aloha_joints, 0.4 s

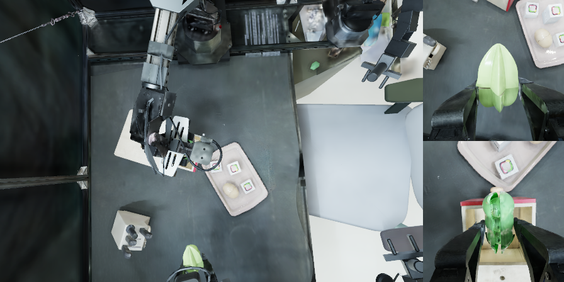R joints -19 13 5 22 74 -95, 59 -59 137, -35 10 -93, 33 94 -3, 32. L joints 11 -44 49 3 49 -5, 57 223 204, 14 -56 -82, -97 -24 0, 43. Camera -1 -1 810, -1 -12 -99, -100 7 0
[0.188, -0.760, 0.863, 0.058, 0.851, -0.093, 0.62, -0.338, 0.232, 0.082, 0.389, 1.284, -1.657, 0.47]

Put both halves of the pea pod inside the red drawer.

[0.188, -0.760, 0.863, 0.058, 0.851, -0.093, 0.47, -0.382, 0.257, 0.133, 0.411, 1.216, -1.741, 0.30]
